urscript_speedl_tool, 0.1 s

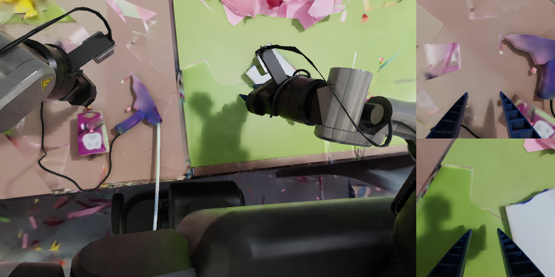R 266 659 187, -24 91 33, 81 0 59, 40. L -128 663 183, 18 96 23, 70 4 -71, 51. Camera 721, 23 97 10, 97 -23 0

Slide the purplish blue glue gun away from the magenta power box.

speedl(in_tool([0.000, 0.000, 0.000, 0.00, 0.00, 0.00]), a=5) # right
rq_move(153) # right
speedl(in_tool([0.094, 0.235, 0.009, -0.12, 0.16, 0.13]), a=5) # left
rq_move(124) # left
